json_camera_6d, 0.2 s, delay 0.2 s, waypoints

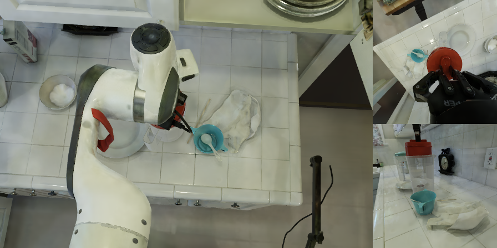R -63 -65 943, 0 26 97, -90 -42 11, 26. Camera 1378, 0 -27 -96
{"arm": {"position": [-0.063, -0.065, 0.943], "rotation": [-0.436, 0.870, -0.229, -0.900, -0.421, 0.113], "gripper": 0.026}}

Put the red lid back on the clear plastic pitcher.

{"arm": {"position": [-0.061, -0.063, 0.956], "rotation": [-0.426, 0.880, -0.210, -0.905, -0.412, 0.110], "gripper": 0.000}}
